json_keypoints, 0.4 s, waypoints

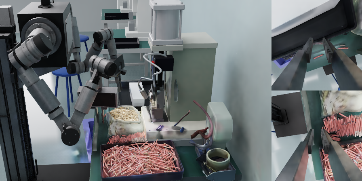R 223 -213 127, 3 26 -97, 99 -15 -1, 15. L 320 152 117, 16 -7 -98, -37 -93 1, 20. Camera 272 -1525 841, 7 91 -40, 100 -8 0
{"right": {"points": [218.8, -243.9, 242.6, 205.5, -210.5, 126.8, 239.8, -215.6, 126.6]}, "left": {"points": [300.9, 161.2, 234.8, 313.2, 133.9, 116.9, 327.7, 170.6, 116.5]}}

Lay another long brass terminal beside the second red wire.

{"right": {"points": [218.7, -244.1, 242.4, 205.6, -210.7, 126.6, 239.4, -215.8, 126.4]}, "left": {"points": [253.9, 189.4, 166.9, 260.3, 166.7, 48.0, 271.9, 199.2, 47.4]}}
